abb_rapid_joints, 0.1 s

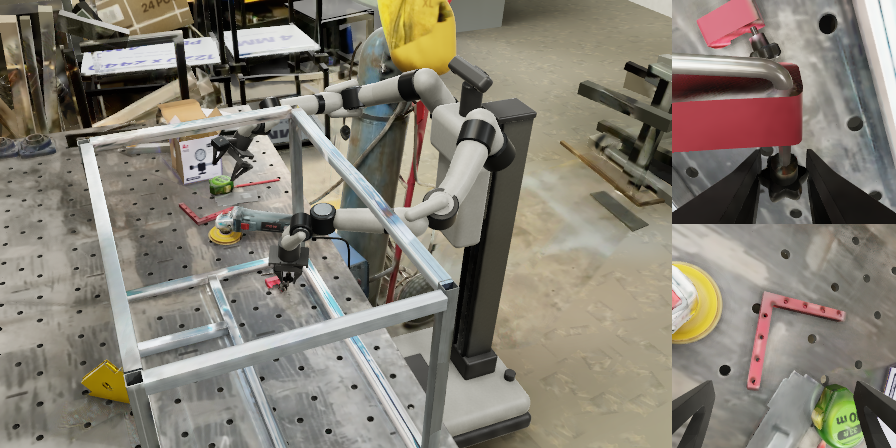R joints -50 43 -28 -80 19 59 -30, 629 -348 169, 57 -1 -82, 42 -86 30, 87. L joints -52 30 -41 -75 -25 4 -84, 573 148 90, 2 -13 -99, -94 35 -7, 28. Camera 933 1493 1217, -28 -77 -56, -94 34 0
T_ROB_R: MoveAbsJ [-50.4,42.6,-27.9,-79.8,18.8,59.5,-30.2], vmax, fine, tool0;
T_ROB_R: g_MoveTo 87.3;
T_ROB_L: MoveAbsJ [-52.2,29.8,-41.0,-75.0,-25.0,4.2,-84.4], vmax, fine, tool0;
T_ROB_L: g_MoveTo 28.2;

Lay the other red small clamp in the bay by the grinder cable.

T_ROB_R: MoveAbsJ [-45.1,41.4,-19.6,-78.5,24.1,63.5,-19.3], vmax, fine, tool0;
T_ROB_R: g_MoveTo 89.4;
T_ROB_L: MoveAbsJ [-53.5,26.3,-41.4,-69.4,-31.4,2.4,-84.3], vmax, fine, tool0;
T_ROB_L: g_MoveTo 0.0;
